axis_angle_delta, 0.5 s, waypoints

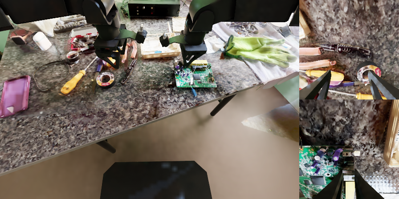R 590 -114 38, 0 0 -100, 100 1 0, 19. L 569 128 75, 0 -7 -100, -98 20 -2, 65. Base. Camera 220 27 392, 51 0 -86, -2 -100 -1

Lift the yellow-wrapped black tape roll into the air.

right position: -0.7 3.2 -1.6; rotation: -0.02 0.21 0.98 2.3; gripper: 0.0
left position: -3.7 4.7 -0.2; rotation: 0.46 -0.02 -0.89 7.7; gripper: 8.2
base: 0.0 0.0 0.3
